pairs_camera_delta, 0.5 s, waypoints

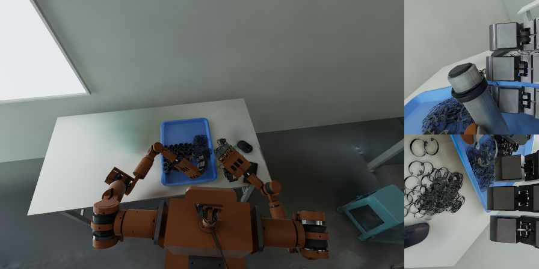R 143 173 1369, 2 13 99, -5 99 -13, 32, tips -132 -55 130, -137 -97 126, -108 -119 125, -85 -144 113. L -48 162 1503, 23 -74 63, 96 6 -28, 26, tips -135 63 125, -126 99 122, -98 121 122, -74 144 110. Camera 1399, 0 -56 -83

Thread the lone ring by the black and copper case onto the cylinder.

R: position x=-24 y=-21 z=+0 rotation rx=-2.1 ry=-1.0 rz=-2.2 grip=-1 thumb thumb_x=+0 thumb_y=+0 thumb_z=+0 index index_x=+0 index_y=+0 index_z=+0 middle middle_x=+0 middle_y=+0 middle_z=+0 | L: grip=-1 thumb thumb_x=+0 thumb_y=-1 thumb_z=+1 index index_x=+0 index_y=+0 index_z=+0
